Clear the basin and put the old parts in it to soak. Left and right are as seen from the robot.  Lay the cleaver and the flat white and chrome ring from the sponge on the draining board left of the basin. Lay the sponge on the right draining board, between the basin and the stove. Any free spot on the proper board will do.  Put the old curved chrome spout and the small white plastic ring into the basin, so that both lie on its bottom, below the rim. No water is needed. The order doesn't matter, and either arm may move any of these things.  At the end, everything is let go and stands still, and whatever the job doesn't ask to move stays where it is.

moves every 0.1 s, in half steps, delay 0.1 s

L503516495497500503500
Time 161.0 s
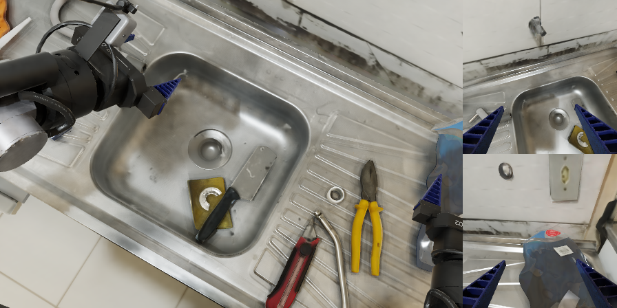C573 R600702299532528590594504466104e548696179 L471672342555560559572503430103e400671269

L505532488492500507500
L512570471482498516483
L518598461475498522483
L526616453472500525472
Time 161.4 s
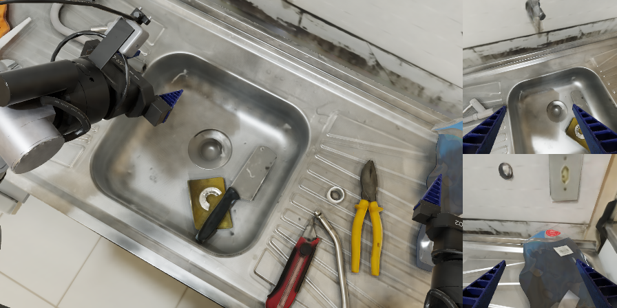C573 R600702299532528590594504466104e548696179 L473685337547571552573502431088e401671270

L525624451468498526480e513490523
L528628446466498527465e519488530
L522626449469500530474
L525624444469500528470
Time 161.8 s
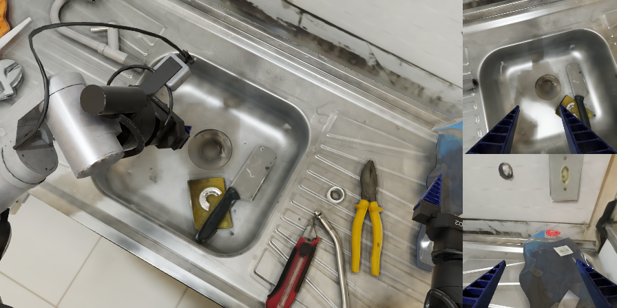C573 R600702299532528590594504466104e548696179 L478714325528590532574501433042e409672275

L530622441468498526482
L532618434469498528490e565508531
L533614430467498529500e572504531
L528598439472498525500
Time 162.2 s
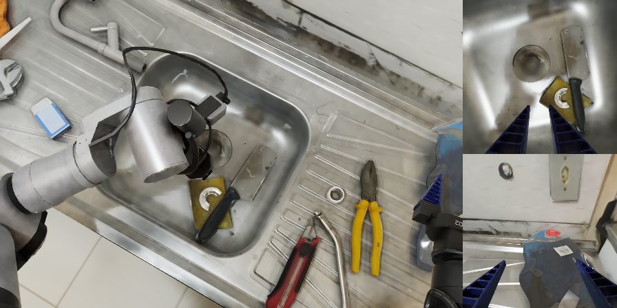C573 R600702299532528590594504466104e548696179 L485737312510599511575500434029e422675279

L526584446475498522500
L514558471484498515500
L505538490490500509500e526488517
L500518500e505484517
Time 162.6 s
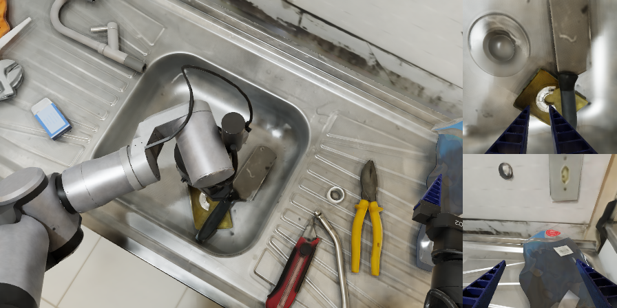C573 R600702299532528590594504466104e548696179 L488748306501600500576499435029e430677280

L497506503
hold
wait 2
L498502499500496500500
L496504495500494500500
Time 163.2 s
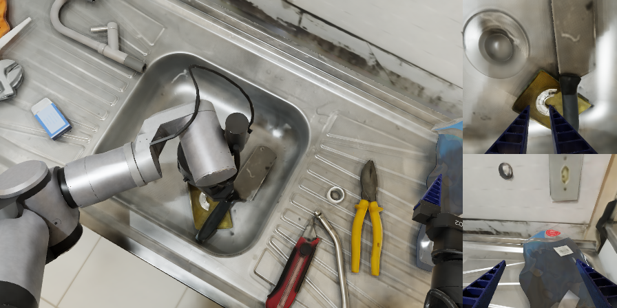C573 R600702299532528590594504466104e548696179 L487749306500600500576500435029e431675282

L496508493500494500500
L497510497
L499510498e495488512
L499512498e496484514
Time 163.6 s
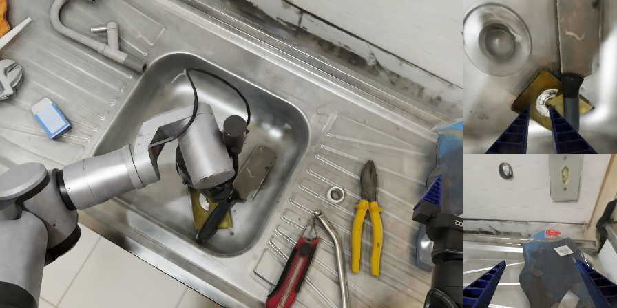C573 R600702299532528590594504466104e548696179 L487751305500600499578499438029e430675282

L499510502
L500510500
L500510500
L500512500
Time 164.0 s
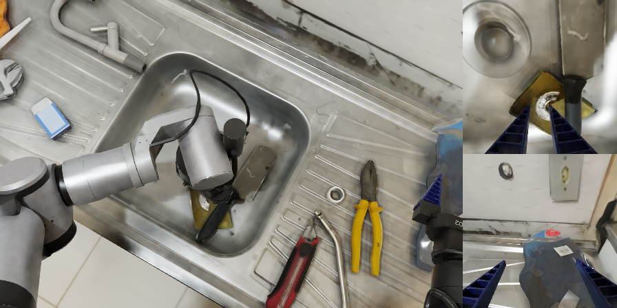C573 R600702299532528590594504466104e548696179 L487753306500600500578500437029e430674283

L501512498
L499512498
L499510496e500494506
L500500500
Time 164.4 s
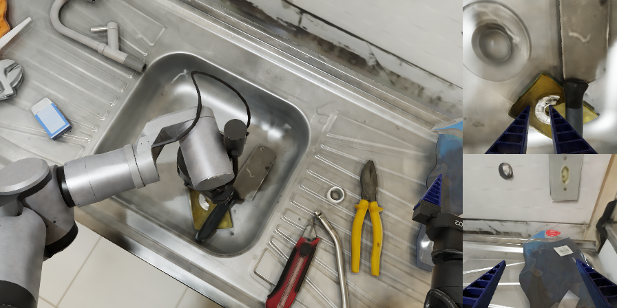C573 R600702299532528590594504466104e548696179 L487754306500600500578500437029e430674283

L500500500
hold
hold
hold
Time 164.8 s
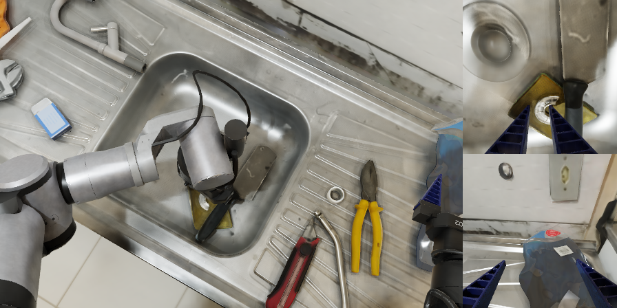C573 R600702299532528590594504466104e548696179 L487754306500600500578500437029e430673283

L500500500500500500472
L500500500500500500472
L498500499500500500484
L499498498500500500487
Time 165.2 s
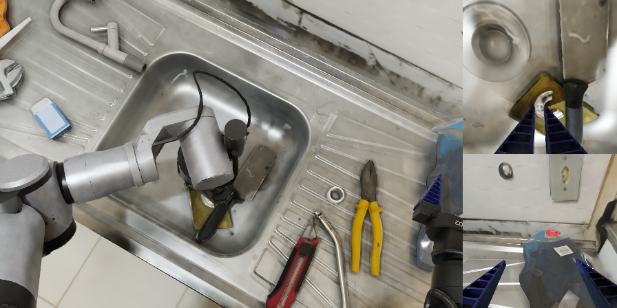C573 R600702299532528590594504466104e548696179 L487754306500600500578500437014e430673284

L499480498500500500487
L499464498500500500487
L482438524501496498490
L463422544501490498490e461448529
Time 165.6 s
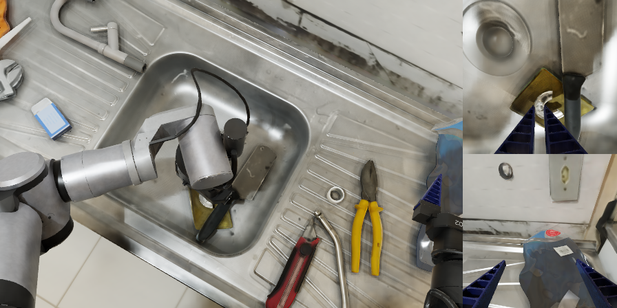C573 R600702299532528590594504466104e548696179 L483746308500600499579499439014e426668286

L440412570502486499490e451434531
L430408579502486499490
L423408586504482499490
L421412586502482499490
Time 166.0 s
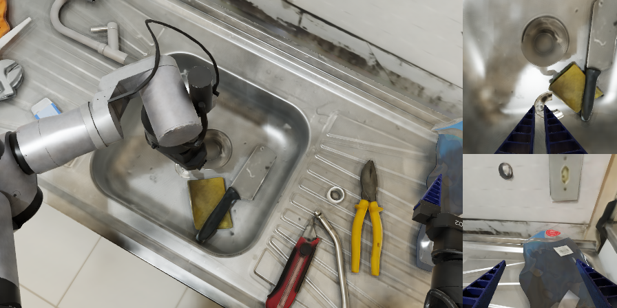C573 R600702299532528590594504466104e548696179 L470730321500600499585500447014e418658290

L414434590502482499490e467434514
L406456599502480499490e477440513
L399484601502480501490
L399500601500480500490
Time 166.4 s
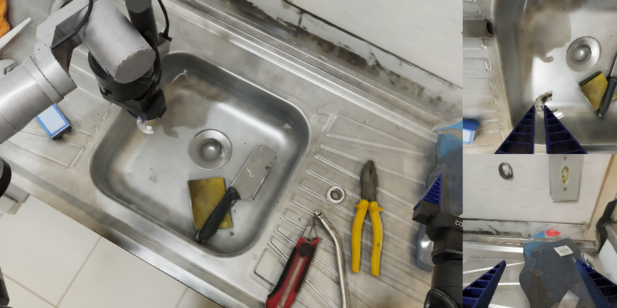C573 R600702299532528590594504466104e548696179 L449721342500600500591500458014e415648293

L409510592500482500490
L418516583502482499490
L447524553500488500490
L468528533500490500490
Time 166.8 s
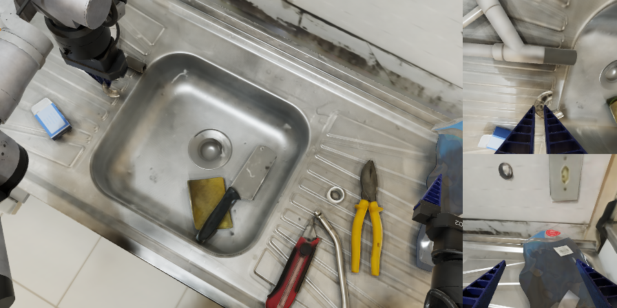C573 R600702299532528590594504466104e548696179 L435725356500600500594500466014e421646296

L492528515
L497524505
L502514501500500500514
L502504501500500500513
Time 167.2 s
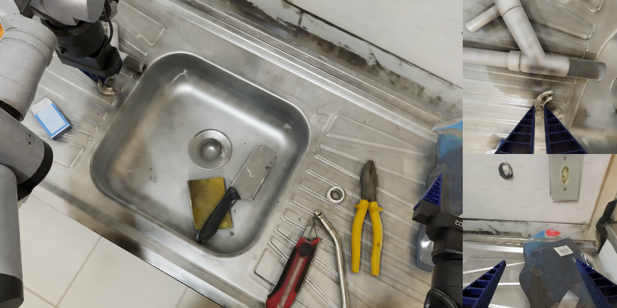C573 R600702299532528590594504466104e548696179 L433730357500600500595500468020e426647297

L503498503502500499511
hold
hold
hold
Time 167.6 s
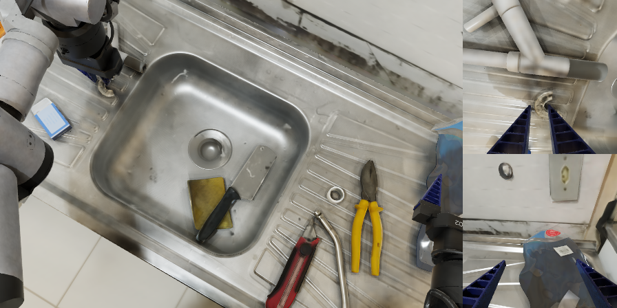C573 R600702299532528590594504466104e548696179 L434730357500600500595500468026e426646297

hold
L502482499
L502464499
L523454479500504500507
L548452457498506501507
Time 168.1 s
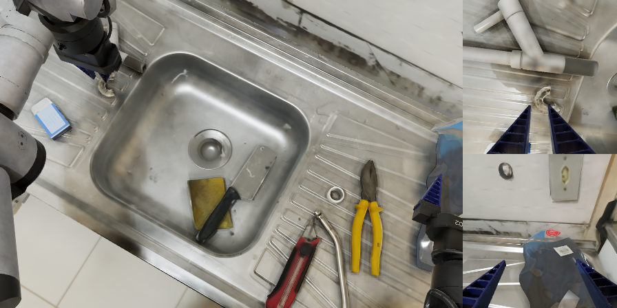C573 R600702299532528590594504466104e548696179 L437723355500600500595500469030e420646296

L576472427500514500509
L596490409500516500506
L604504396498518501508
L604506400500516500506
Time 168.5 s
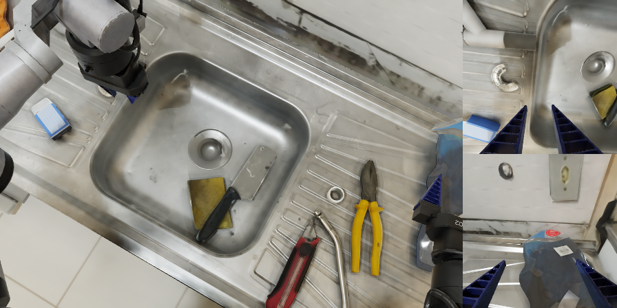C573 R600702299532528590594504466104e548696179 L456720337500600500592500461040e415649293

L601518399500516500507
L599528399500516500500
L598542402498514501500e539526503
L595554405498514501500e549528504
